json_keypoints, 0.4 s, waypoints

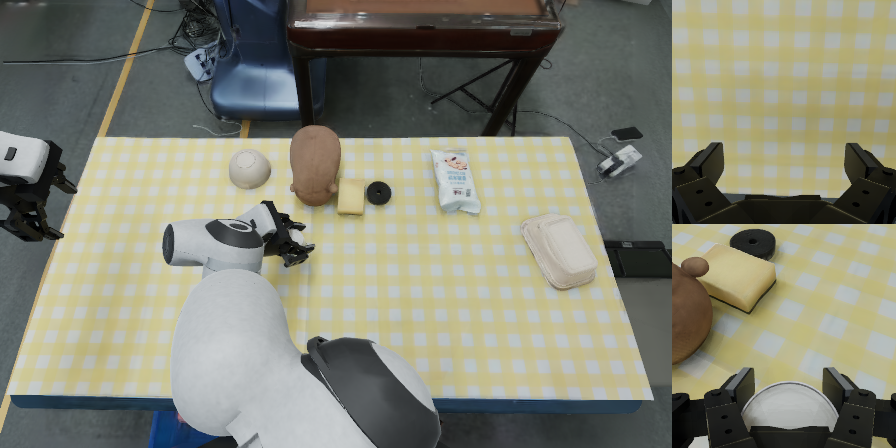R 542 9 64, 29 -65 -70, -91 -41 0, 50. L 526 436 271, 0 0 -100, -100 1 0, 85. Camera 228 -60 867, 40 -1 -92, -3 -100 0
{"right": {"points": [507.6, 87.0, 149.0, 573.8, 23.1, 64.3, 509.9, -5.3, 64.7]}, "left": {"points": [526.4, 436.5, 391.3, 474.1, 437.2, 271.3, 578.9, 435.7, 271.3]}}

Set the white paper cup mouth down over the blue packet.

{"right": {"points": [508.7, 87.8, 144.8, 575.1, 23.9, 60.4, 511.2, -4.6, 60.6]}, "left": {"points": [526.6, 436.2, 391.4, 474.3, 436.9, 271.4, 578.9, 435.5, 271.4]}}
